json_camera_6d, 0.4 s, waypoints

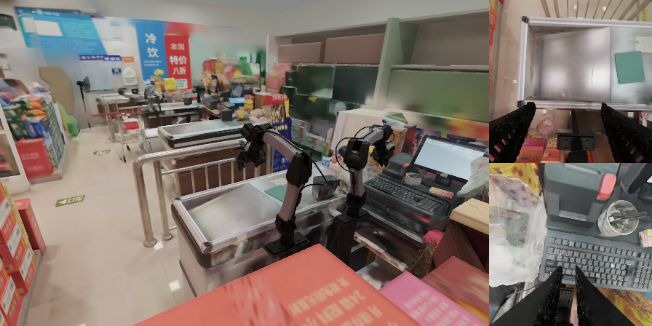R 804 9 1474, 43 74 52, 61 19 -77, 21. L 18 22 1296, -24 67 70, 86 -19 47, 94. Camera 836, 0 -93 -37
{"right": {"position": [0.804, 0.009, 1.474], "rotation": [0.663, -0.651, 0.369, 0.611, 0.187, -0.769], "gripper": 0.021}, "left": {"position": [0.018, 0.022, 1.296], "rotation": [-0.450, -0.716, 0.533, 0.861, -0.190, 0.472], "gripper": 0.094}}

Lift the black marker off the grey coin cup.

{"right": {"position": [0.897, 0.025, 1.391], "rotation": [0.654, -0.757, 0.018, 0.414, 0.338, -0.845], "gripper": 0.022}, "left": {"position": [0.018, 0.022, 1.296], "rotation": [-0.450, -0.716, 0.533, 0.861, -0.190, 0.471], "gripper": 0.094}}
